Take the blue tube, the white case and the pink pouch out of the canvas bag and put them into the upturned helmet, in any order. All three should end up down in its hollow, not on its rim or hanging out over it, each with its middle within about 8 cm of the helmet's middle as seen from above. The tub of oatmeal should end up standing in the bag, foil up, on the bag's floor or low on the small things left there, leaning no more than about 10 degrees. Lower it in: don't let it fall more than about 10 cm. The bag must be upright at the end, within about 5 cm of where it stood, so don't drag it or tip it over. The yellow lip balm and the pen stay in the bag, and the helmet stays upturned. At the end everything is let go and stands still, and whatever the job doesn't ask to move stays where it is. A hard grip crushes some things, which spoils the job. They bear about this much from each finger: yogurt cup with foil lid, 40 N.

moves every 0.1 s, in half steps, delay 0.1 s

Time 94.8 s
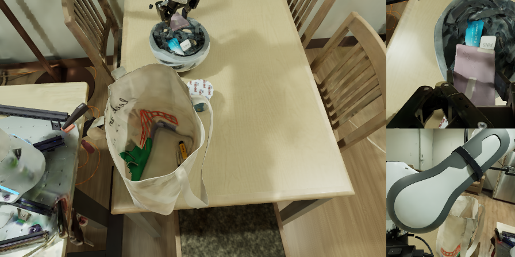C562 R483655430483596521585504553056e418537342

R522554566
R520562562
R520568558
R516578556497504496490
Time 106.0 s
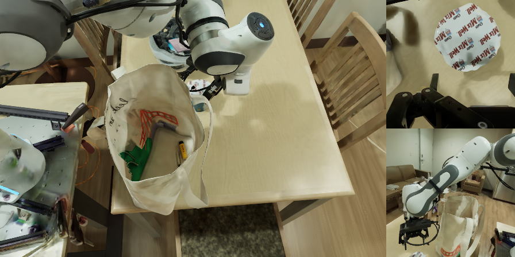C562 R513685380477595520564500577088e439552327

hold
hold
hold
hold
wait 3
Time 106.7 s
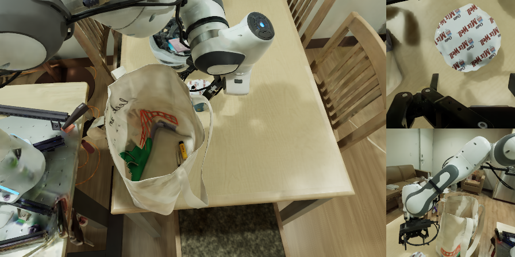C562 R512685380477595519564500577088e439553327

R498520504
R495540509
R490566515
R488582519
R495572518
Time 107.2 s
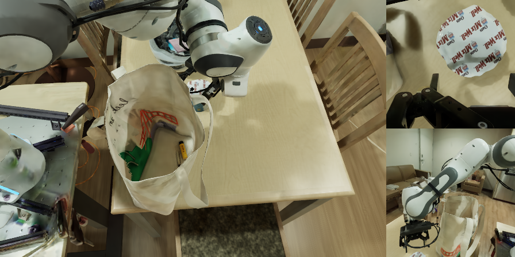C562 R509692381475595519564502577088e441556328

R496564516
R500554513
R504536509
R499526511
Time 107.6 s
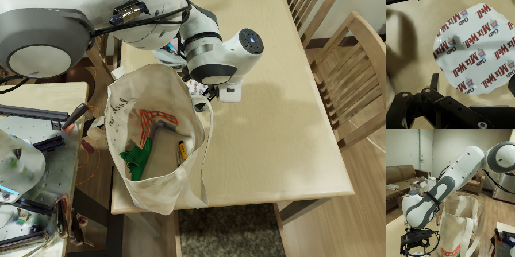C562 R508699383474595519564502577088e443559329

R495520513
R496512512
R492510512
R489508512
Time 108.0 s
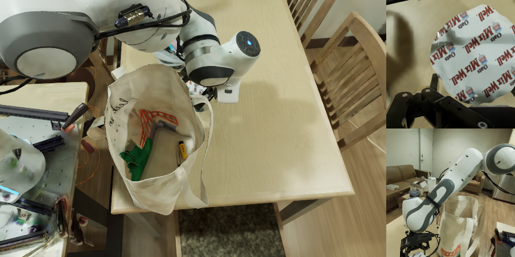C562 R507701384474595519563502577088e444561330

R491506509
R488506510
R484504510
R481504510
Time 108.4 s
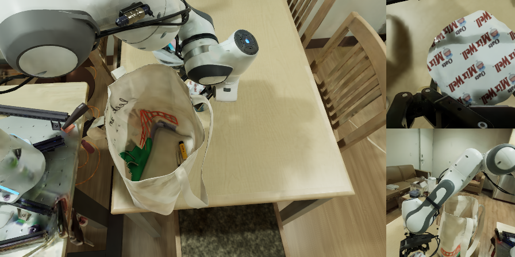C562 R506702386474595519563502578088e444561331

R480504512
R484502510
R487500507
R489498503
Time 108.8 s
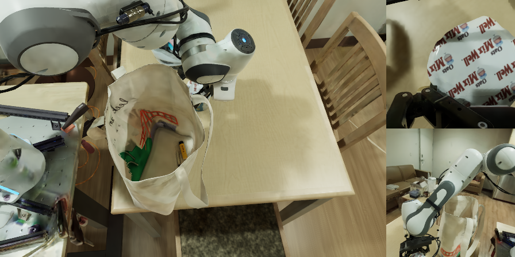C562 R504702387474595518563502578088e443561332

R493498501
R491496500
R491492500
R494490499
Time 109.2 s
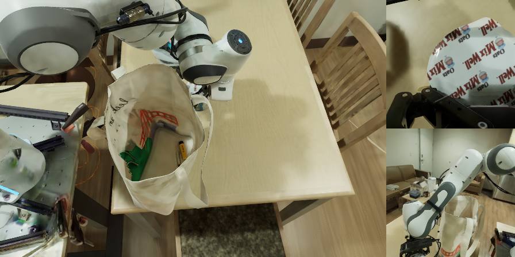C562 R503703388477595519564501577088e443560332

R497490496
R500494496
R502498496
hold
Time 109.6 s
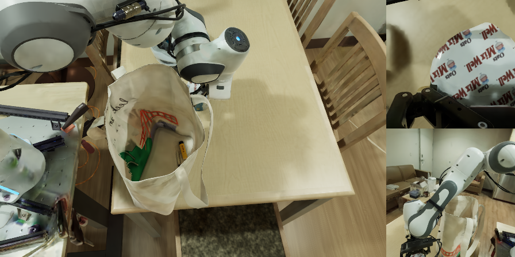C562 R503702387477595519565500576088e442559331

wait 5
R503504499
R503504499
R503504499
R503504499
R503504499
hold
hold
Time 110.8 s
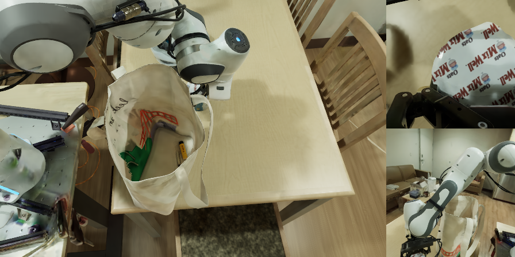C562 R503702387477595519565500576088e442559331

hold
R504500502
R504500502
R504500502500498500460
R504500502500498500460
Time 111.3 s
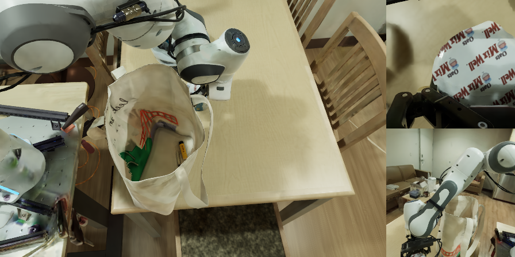C562 R503702387477595519564500576086e443559331

R501500503502498501460
R499500502502500501460
R497500501502500501460
R497500501502500501460
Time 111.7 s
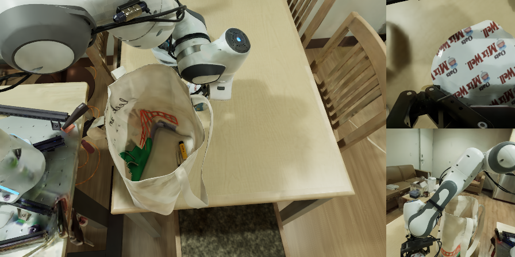C562 R504702387477595519564500577082e443559331

hold
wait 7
R494480499
R491458495500504500490
R489424494499508502490
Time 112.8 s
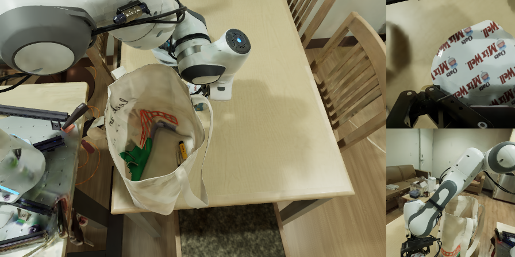C562 R503702387477595520564499576082e442558330

R490392488497512501490
R489358483496516500490
R484338478494520499490
R477324475494522499490
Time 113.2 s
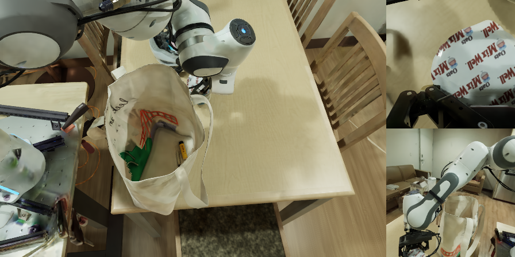C562 R505688388477595523568499574082e438551329

R472320472494524499490
R467320467494526499490
R466322465494526499490
R464326461493526501490
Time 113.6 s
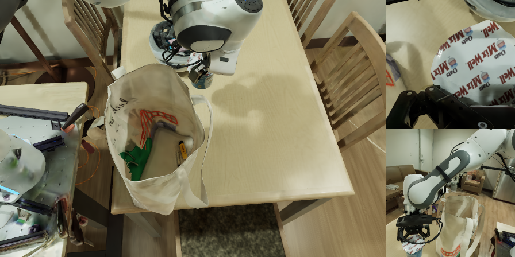C562 R505660386479595525575499566082e425538326

R464328461493526501490
R464330457494526499490
R463332454494526499490
R460336448494526499490
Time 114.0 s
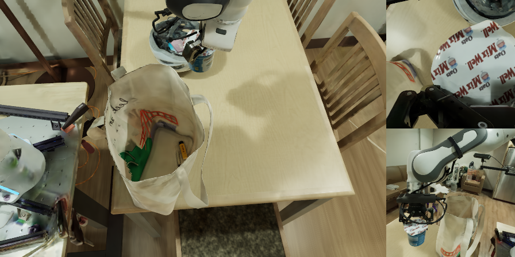C562 R503639383481595526580499561082e413529324

R458340442494526499490
R454346431494526499490
R452350423494528499490
R444372404496528498490
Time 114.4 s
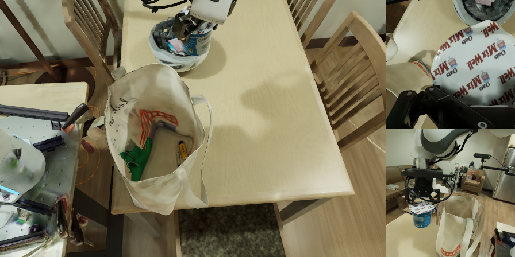C562 R499616376483595527584500554082e399523322

R439392387496528498490
R437428382496524498490
R436456384496520498490
R438476394498516499490
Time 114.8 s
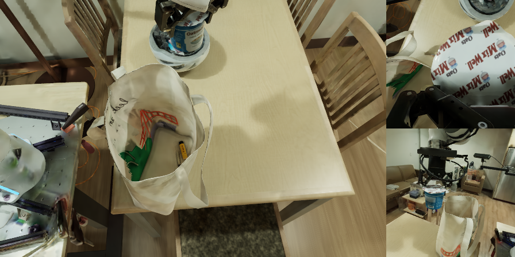C562 R493602361486595527589501545082e387520319

R451490425498512499490
R453498426499510497490
R454504422499510497490
R449506411499510497490
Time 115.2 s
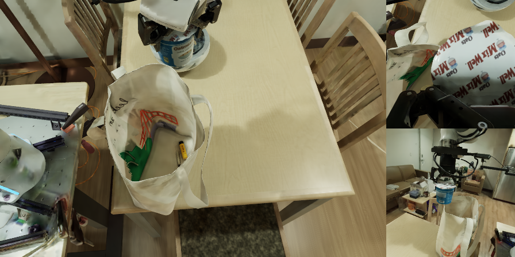C562 R487602350486595527591501542082e379519318

R459502427499510497490
R458516429499510497490
R457530431499508497490
R454544424498508495490
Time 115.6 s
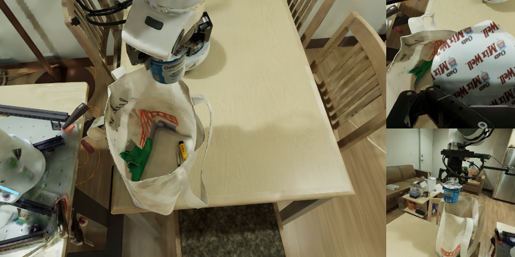C562 R483605340486595529592502539082e374519318

R466536440498508495490
R474550450497508492490
R479562462497508492490
R480580465497508492490
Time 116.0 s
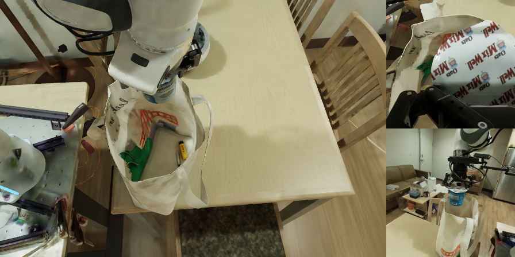C562 R479612333486595529593502538082e372519317

R482566470497508494490
R484570474498508495490
R489574478498508495490
R490586479499508493490
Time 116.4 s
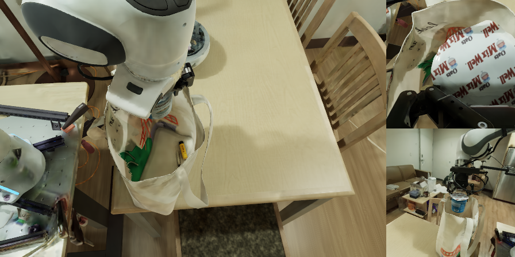C562 R476623331486595529593502536082e373519317

R493570483498508495490
R494574486500506496490
R496576487499506497490
R497576487499506497490
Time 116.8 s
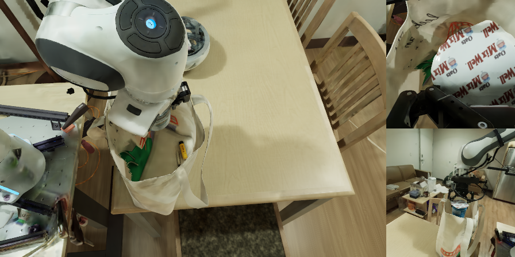C562 R475635330487595529594502535082e376519317

R498586490500506500490
R499592493499506502490
R501578494
R502582496499506502490
